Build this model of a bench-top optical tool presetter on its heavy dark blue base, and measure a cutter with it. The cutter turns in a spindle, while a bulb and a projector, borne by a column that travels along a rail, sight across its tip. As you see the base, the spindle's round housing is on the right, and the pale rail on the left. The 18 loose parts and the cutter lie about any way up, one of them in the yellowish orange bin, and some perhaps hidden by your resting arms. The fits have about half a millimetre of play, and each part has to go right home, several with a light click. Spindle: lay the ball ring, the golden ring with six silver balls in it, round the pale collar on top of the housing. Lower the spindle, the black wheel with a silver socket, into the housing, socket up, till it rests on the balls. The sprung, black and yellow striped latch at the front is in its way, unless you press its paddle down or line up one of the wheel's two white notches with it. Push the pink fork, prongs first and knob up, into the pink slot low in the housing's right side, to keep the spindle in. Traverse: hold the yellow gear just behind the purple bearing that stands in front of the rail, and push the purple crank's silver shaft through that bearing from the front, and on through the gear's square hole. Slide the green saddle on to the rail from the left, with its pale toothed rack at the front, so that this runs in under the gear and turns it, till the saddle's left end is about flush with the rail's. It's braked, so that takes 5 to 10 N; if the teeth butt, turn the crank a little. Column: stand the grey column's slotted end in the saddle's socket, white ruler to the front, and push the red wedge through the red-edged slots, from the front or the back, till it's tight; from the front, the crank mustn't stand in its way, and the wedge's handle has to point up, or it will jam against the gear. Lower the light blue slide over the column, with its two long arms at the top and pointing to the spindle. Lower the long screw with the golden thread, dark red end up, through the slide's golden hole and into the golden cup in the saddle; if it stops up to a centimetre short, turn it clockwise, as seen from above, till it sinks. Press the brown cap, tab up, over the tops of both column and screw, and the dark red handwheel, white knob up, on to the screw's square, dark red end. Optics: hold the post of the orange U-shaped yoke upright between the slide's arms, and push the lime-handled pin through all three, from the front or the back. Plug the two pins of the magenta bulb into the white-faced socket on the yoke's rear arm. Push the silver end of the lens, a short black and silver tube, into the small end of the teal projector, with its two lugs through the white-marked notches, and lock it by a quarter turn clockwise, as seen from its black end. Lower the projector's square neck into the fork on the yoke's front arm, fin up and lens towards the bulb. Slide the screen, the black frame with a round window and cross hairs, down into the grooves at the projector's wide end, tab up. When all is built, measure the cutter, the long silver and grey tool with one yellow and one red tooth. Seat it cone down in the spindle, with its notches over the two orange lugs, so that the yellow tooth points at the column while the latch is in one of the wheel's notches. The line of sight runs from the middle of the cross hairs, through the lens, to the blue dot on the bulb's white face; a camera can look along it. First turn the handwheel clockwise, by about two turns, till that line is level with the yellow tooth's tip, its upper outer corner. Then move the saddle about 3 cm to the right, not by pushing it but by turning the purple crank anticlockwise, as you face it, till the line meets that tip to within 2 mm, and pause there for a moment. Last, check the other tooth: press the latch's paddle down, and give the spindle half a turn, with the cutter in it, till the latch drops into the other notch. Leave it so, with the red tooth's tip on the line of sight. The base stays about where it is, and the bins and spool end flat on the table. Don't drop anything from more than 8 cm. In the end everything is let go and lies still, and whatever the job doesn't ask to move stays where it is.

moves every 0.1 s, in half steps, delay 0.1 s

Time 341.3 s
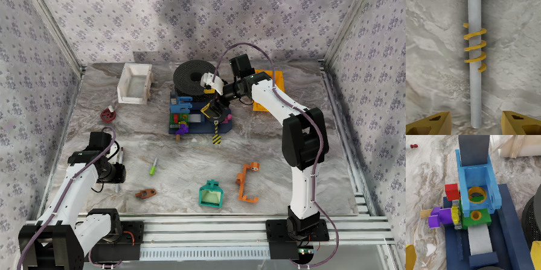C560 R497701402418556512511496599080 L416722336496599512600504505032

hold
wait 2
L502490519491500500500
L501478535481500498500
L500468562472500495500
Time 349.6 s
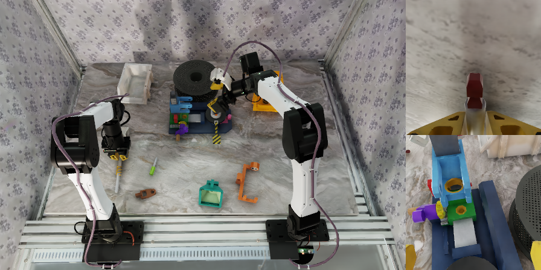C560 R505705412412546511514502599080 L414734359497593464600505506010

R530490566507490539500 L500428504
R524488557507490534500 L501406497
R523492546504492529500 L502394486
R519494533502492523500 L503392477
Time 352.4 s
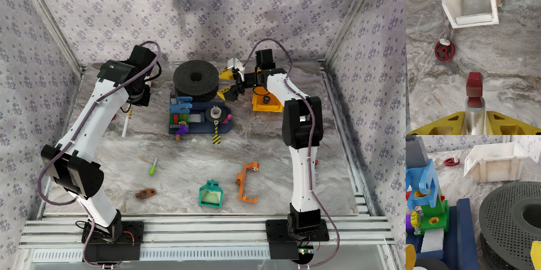C560 R510704424403524508509502600080 L440670387472586542594533496010

L548404566563496489490
L552398566567494487490
L544406559560494486490
L552402556562494483490
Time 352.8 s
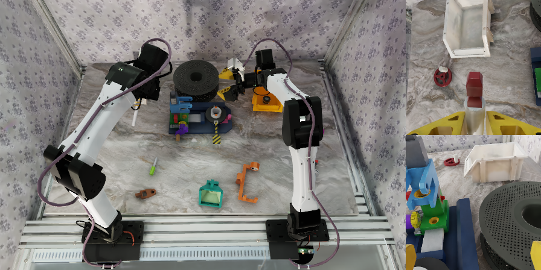C560 R510704424403524508509502600080 L449663392474576559595532500010

L557400553568494480490
L543410546558494482490
L544416539556494479490
L541414536557492476490
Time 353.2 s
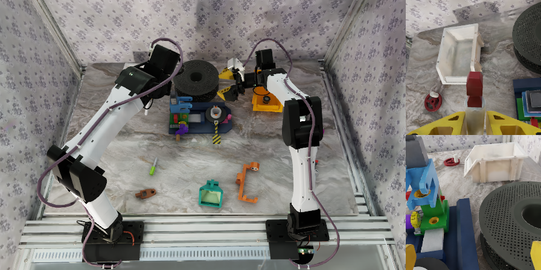C560 R510704424403524508509502600080 L457658396478566572596528504010

L543418531556492474490
L543418527555492475490
L535416524552492474490
L527418521549490473490
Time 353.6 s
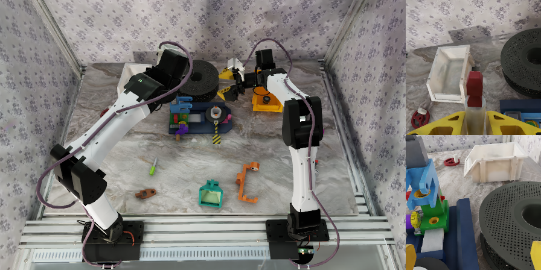C560 R510704424403524508509502600080 L465656398481557580597523507010

L523422516547492472490
L522424514545492473490
L521426512542492472490
L520426511542492472490
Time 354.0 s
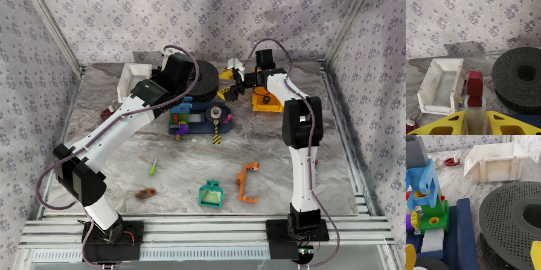C560 R510704424403524508509502600080 L468655398482550585598518509010

L518432510540492473490
L515438509539492474490
L510440508537494474490
L509440509535494475490
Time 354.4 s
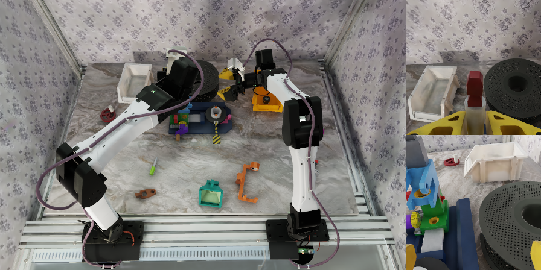C560 R510704424403524508509502600080 L472656398484545588598514511010

L506442508532494474490
L506442508530494475490
L504452509529494478490
L502458510526494479490
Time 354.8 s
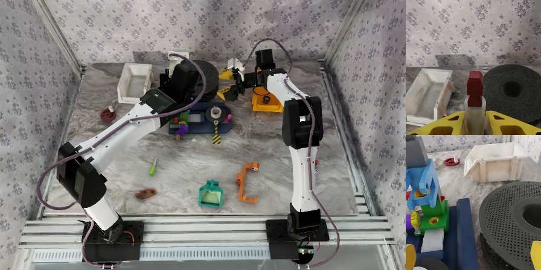C560 R510704424403524508509502600080 L473657399485541590599510512010

L501464513524494480490
L500464513524496480490
L500470515523496483490
L500474515521496484490
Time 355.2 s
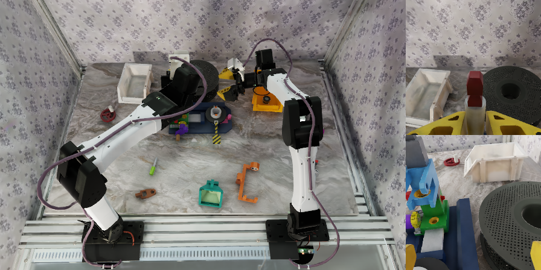C560 R510704424403524508509502600080 L474660399485541590599509513010

L500470515521496484490
L501470517521496484490
L502476519521496484490
L502478519521496484490
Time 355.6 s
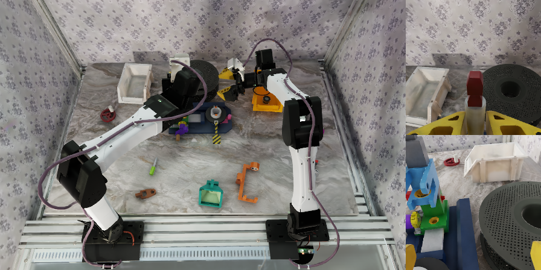C560 R510704424403524508509502600080 L474662400485540591599508513010

L502482519519496485490
L500484520519496485490
L500484520518496487490
L500486520518496487490
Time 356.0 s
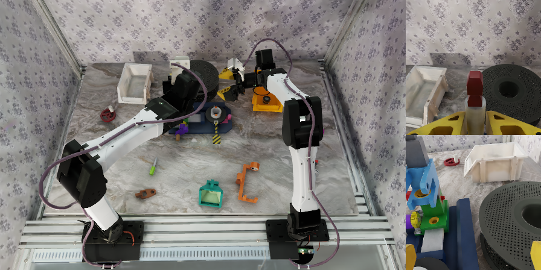C560 R510704424403524508509502600080 L474665400486539591599507513010

L500484520517496488490
L500486520517496488490
L500488520517496488490
L500490520515496489490
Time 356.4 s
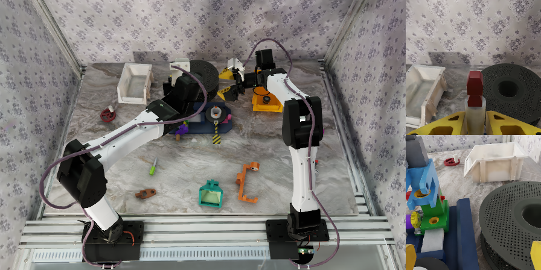C560 R510704424403524508509502600080 L474666400486538591599506513010

L500486520515496489490
L500482520515496489490
L500482520516496491490
L502484519514496492490
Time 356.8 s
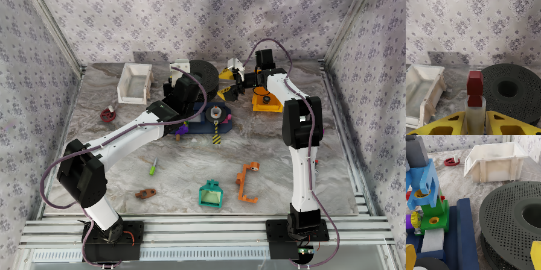C560 R510704424403524508509502600080 L474667400486538592599505513010

L501482517514496492490
L501484517512496492490
L501484513512496492490
L500484509510498493490
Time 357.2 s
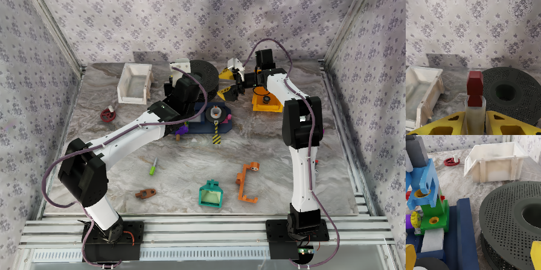C560 R510704424403524508509502600080 L475666401486535593599503514010

L499486507506498495490
L497490503
L497494503
L496496502
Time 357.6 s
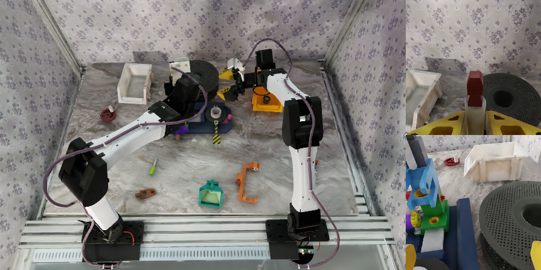C560 R510704424403524508509502600080 L475665402486533593599500514010

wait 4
L504504498
L505508496498500501490
L505508496
L505508496
L505508496
L505508496
L503508497
L502508499
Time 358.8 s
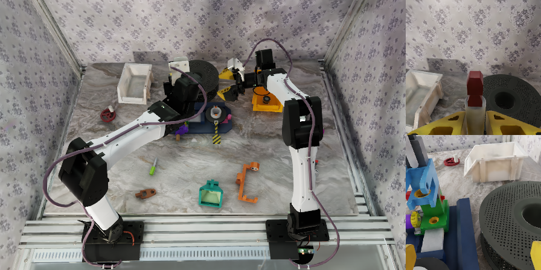C560 R510704424403524508509502600080 L474665402485533593599500515010

L502508499
L502506499
L501504497
hold
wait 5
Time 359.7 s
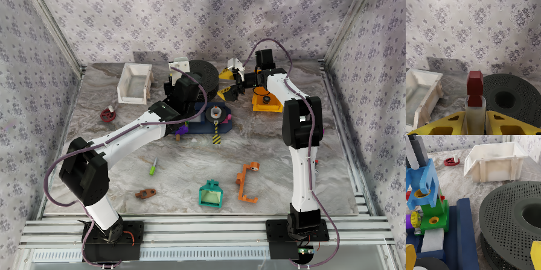C560 R510704424403524508509502600080 L475666402485533593599500516010

hold
hold
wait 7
L500506500
L500516500
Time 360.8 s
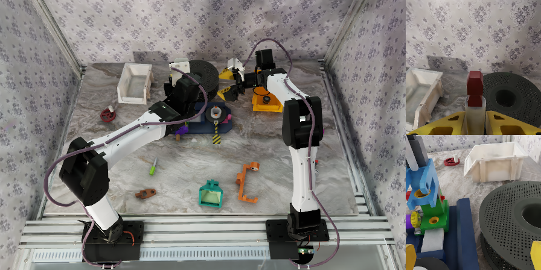C560 R510704424403525508509502600080 L475666402485534593599501515010

L500522500
L503520503
L502508505505500496490
L503506507505500496490
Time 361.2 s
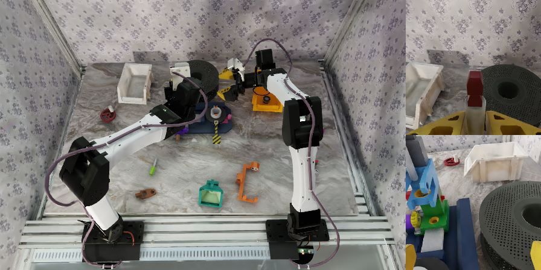C560 R510704424403525508509502600080 L474671401485536592599503515010

L503506507505500496490
L503510507505500496490
L504512509505500496490
L504514509505500496490
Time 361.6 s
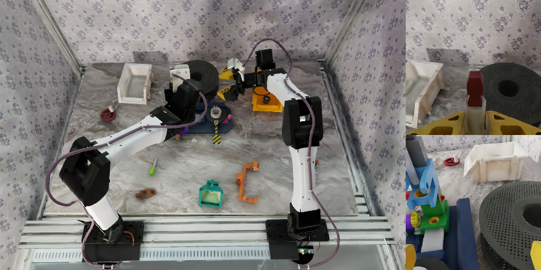C560 R510704424403525508509502600080 L474673401485536592599502515010

L504516509
L504510509
L506504508
L504498509
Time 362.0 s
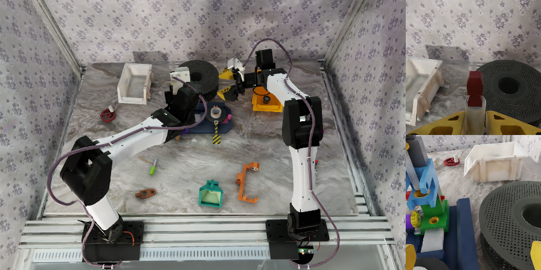C560 R510704424403525508509502600080 L474675401485536592599502515010

L504498509
L506498508
L504498509
L503498507
L502496505
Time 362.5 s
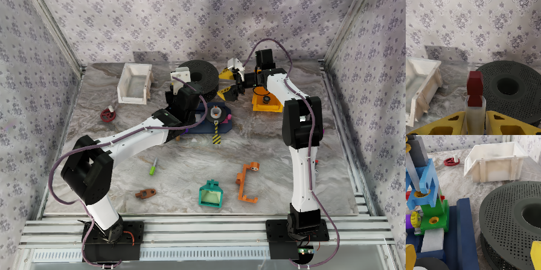C560 R510704424403525508509502600080 L475675401485535593599501515010

L502496504
hold
hold
hold
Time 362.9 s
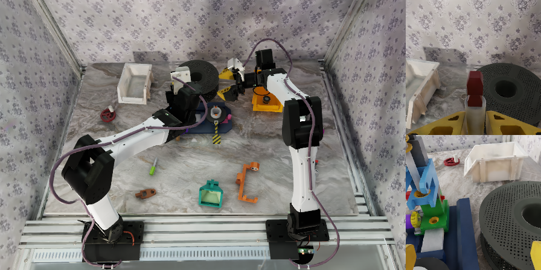C560 R510704424403525508509502600080 L475675402486534593599500515010

hold
L499502503
L499506503
L499512503500492500490
L498518501500486500490
L496522502500476500490
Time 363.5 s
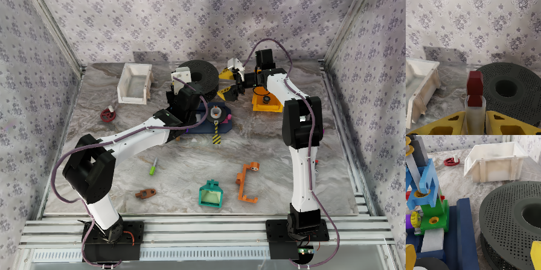C560 R510704424403525508509502600080 L475679402482535592598501519010

L499516498501470497490
L500506496503464497490
L497502493503462497490
L490504492502460499490
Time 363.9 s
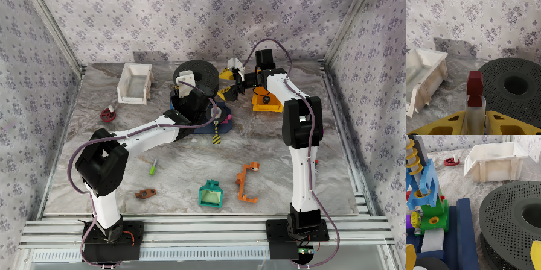C560 R510704424403525508509502600080 L476682403471534589595500531010

L486510489500460500490
L488514488500460500490
L488516488500460500490
L487522486500462500490
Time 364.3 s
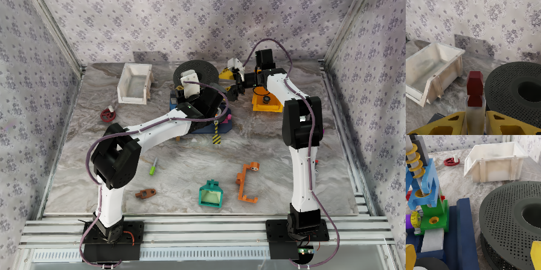C560 R510704424403525508509502600080 L477683403454533582587501549010

L487528486499464498490
L485530487499472498490
L485534487498482496490
L486540489498490495490
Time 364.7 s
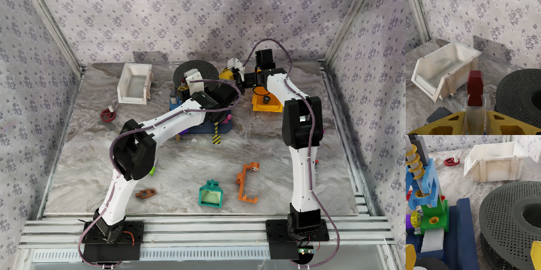C560 R510704424403525508509502600080 L477683402443531576580500560010

L491544491494496496490
L493548494491498500490
L495546494490498502490
L495534494492498501491
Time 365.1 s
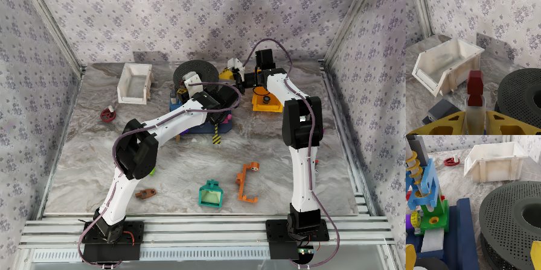C560 R510704424403525508509502600080 L477687401442532575579498561010

L493520494495498502490
L491514495
L493514494
L493514494
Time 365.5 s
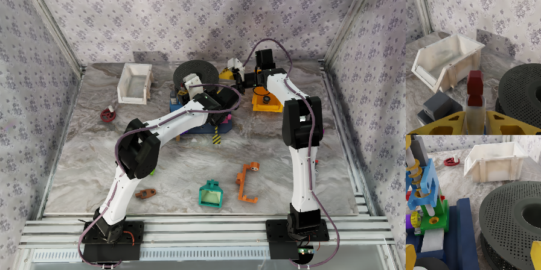C560 R510704424403525508509502600080 L477688401442533575579498562010

L493512494
L493510494495500502491
L496508495
L497504497
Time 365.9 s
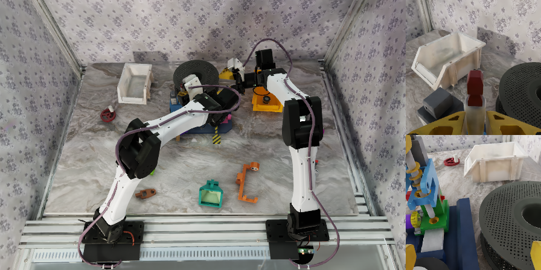C560 R510704424403525508509502600080 L476690401442534574578498562010

L497498497
L497496499
L497496499
L497494499
L497494499
L497494499
L497494499
L497494499
L497494499
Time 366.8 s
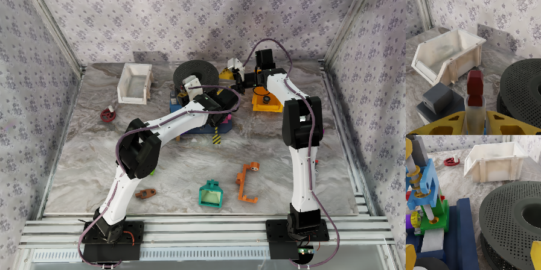C560 R510704424403525508509502600080 L476690401442534574579499562010

L497496499
L497494499
L497494499
L499494498
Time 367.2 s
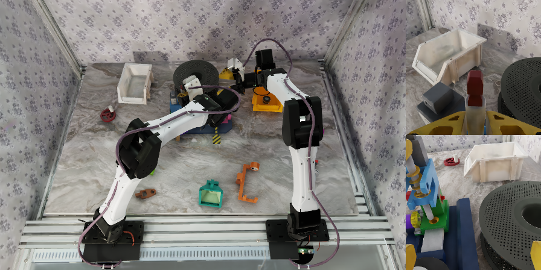C560 R510704424403525508509502600080 L476690401442534574579500562010

L497494499
L499494498
L500494500
L500494500
L500494500
L500494500
L500494500
L500494500
L500494500
L500494500
L500494500
L500494500
L500496500
L500496500
L496496502
L495498502504498498490
L492500501
L492502501506498499490
L492504501
L495504502
